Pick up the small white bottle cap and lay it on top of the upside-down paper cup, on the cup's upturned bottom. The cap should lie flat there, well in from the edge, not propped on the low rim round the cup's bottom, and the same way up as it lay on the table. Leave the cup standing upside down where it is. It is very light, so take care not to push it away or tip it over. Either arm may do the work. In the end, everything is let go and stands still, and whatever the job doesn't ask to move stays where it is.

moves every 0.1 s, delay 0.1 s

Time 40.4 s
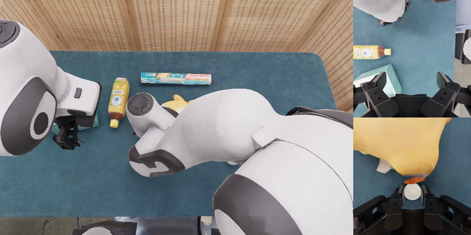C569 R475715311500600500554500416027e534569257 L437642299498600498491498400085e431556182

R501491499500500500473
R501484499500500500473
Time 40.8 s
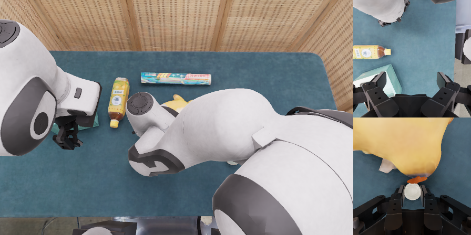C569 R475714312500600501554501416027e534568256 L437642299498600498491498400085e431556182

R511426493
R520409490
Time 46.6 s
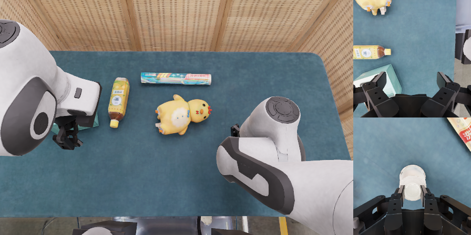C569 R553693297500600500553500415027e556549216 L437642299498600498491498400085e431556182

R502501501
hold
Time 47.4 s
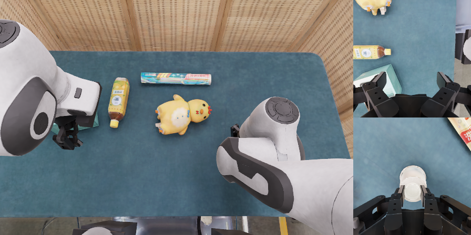C569 R553693298500600500554500416027e556549216 L437642299498600498491498400085e431556182

R501501499500500500515
R501501499500500500523
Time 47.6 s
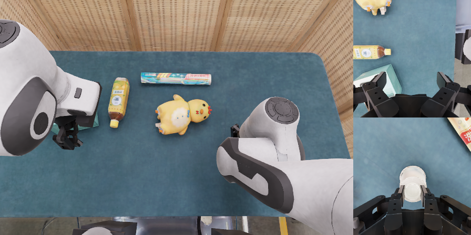C569 R553693298500600500554500416032e556549216 L437642299498600498491498400085e431556182

R501500499500500500518
R501495499500500500516
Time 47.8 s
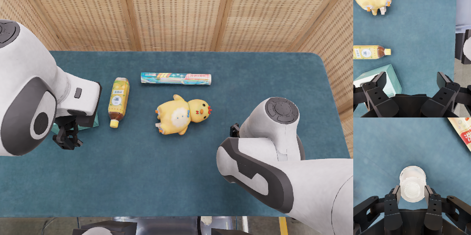C569 R553694298500600500554500416050e556549216 L437642299498600498491498400085e431556182

R500490499500500500509
R500478499500500500523
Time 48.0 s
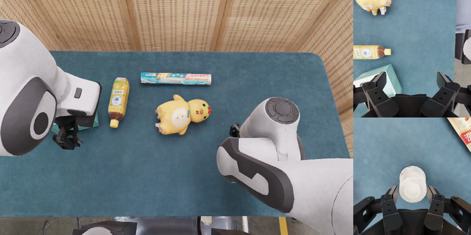C569 R553693298500600500554500416058e556549216 L437642299498600498491498400085e431556182

R500467499500500500517
R500454498500500500527
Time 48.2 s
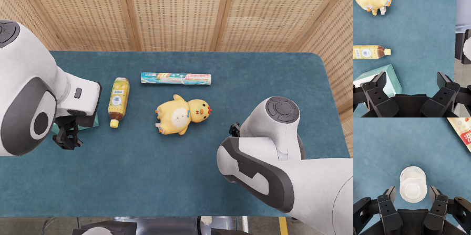C569 R553692298500600500554500416068e556549215 L437642299498600498491498400085e431556182

R499446497500500500517
R499449495501500500511
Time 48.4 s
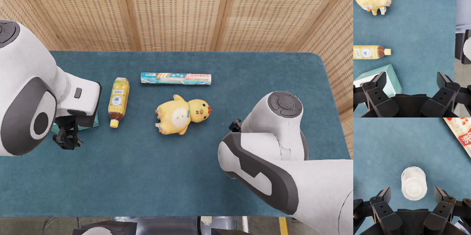C569 R554687299500600499554499416084e556549211 L437642299498600498491498400085e431556182

R498457493
R497471491
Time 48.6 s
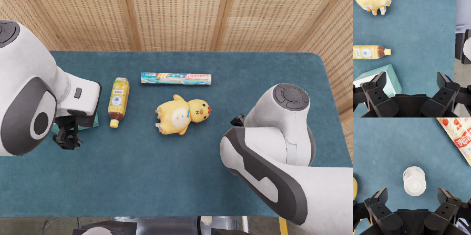C569 R554681300500600500553500416085e556549205 L437642299498600498491498400085e431556182

R497482490
R497489490
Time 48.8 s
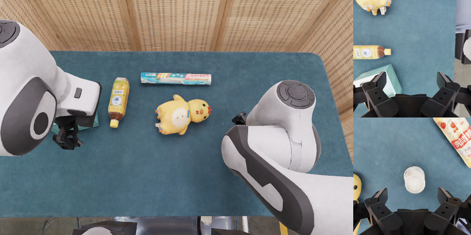C569 R554678300501600501553500416085e555549202 L437642299498600498491498400085e431556182

R497492490
R496492492
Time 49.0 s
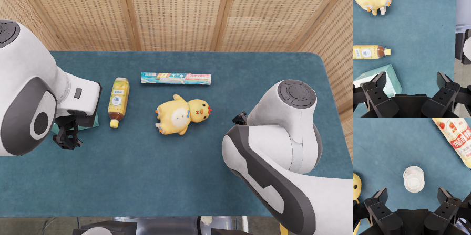C569 R554678299501600500554499416085e555549201 L437642299498600498491498400085e431556182

R496493494
R496495495
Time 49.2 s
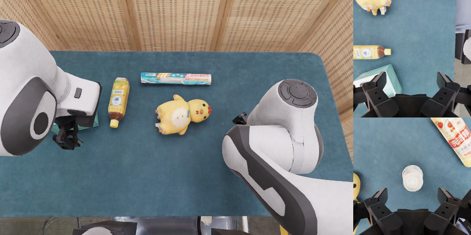C569 R554677298501600500554499416085e555549200 L437642299498600498491498400085e431556182

R497498497
R498500498
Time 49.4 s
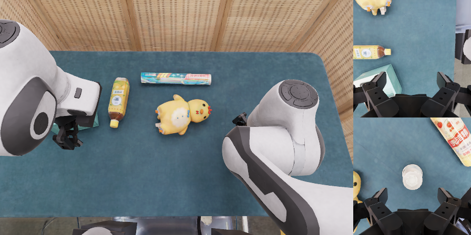C569 R553676297501600500554500416085e556549198 L437642299498600498491498400085e431556182

hold
R499502501
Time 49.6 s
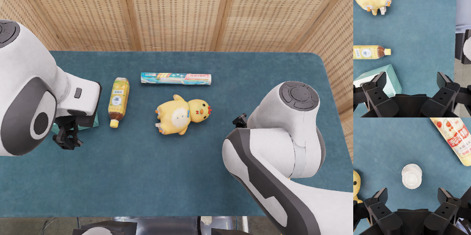C569 R553676297501600500554500416085e556549197 L437642299498600498491498400085e431556182

R499501502
R499501502
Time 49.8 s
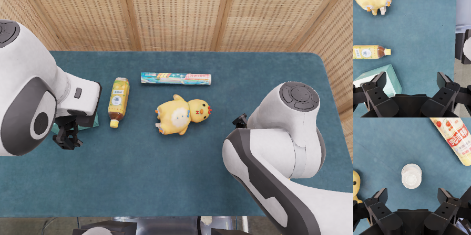C569 R553676297500600500554500416085e556549197 L437642299498600498491498400085e431556182

R499501502
R499501502
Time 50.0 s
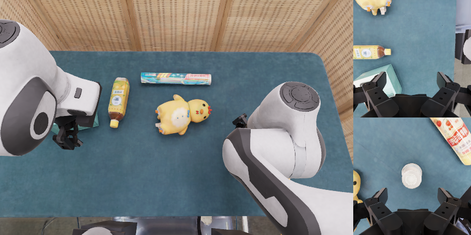C569 R553676297500600500554500416085e556549197 L437642299498600498491498400085e431556182

R499501502
R499501502
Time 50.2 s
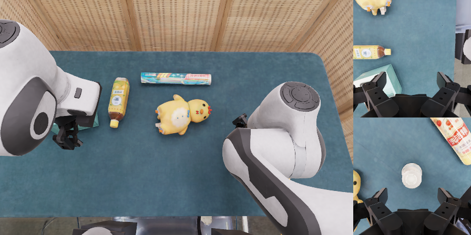C569 R553676297500600500554500416085e556549197 L437642299498600498491498400085e431556182

R500501502
R500501502
R500501502
R500501502
R500501502
R500501502
R500501502
R500501502
R500501502
R500501502
R500502502
R500502501
hold
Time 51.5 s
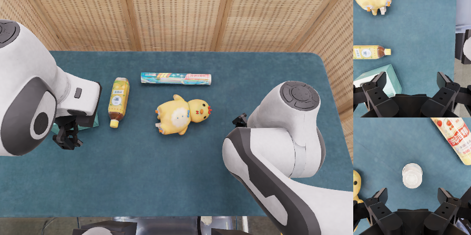C569 R553676297500600500554500416085e556549198 L437642299498600498491498400085e431556182

hold
hold
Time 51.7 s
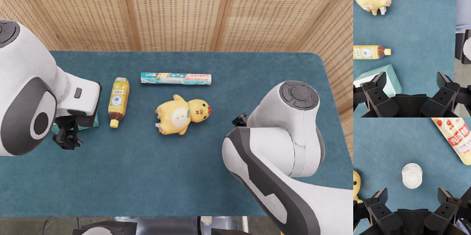C569 R553676297500600500554500416085e556549198 L437642299498600498491498400085e431556182

hold
hold
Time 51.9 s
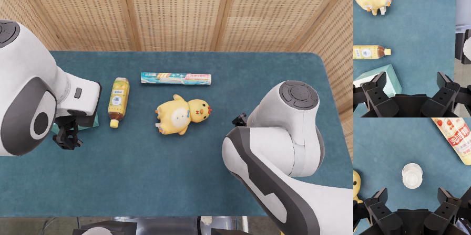C569 R553676297500600500554500416085e556549198 L437642299498600498491498400085e431556182

hold
hold
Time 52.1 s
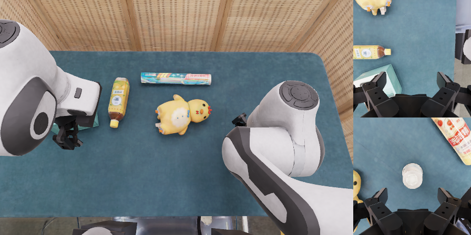C569 R553676297500600500554500416085e556549198 L437642299498600498491498400085e431556182

done
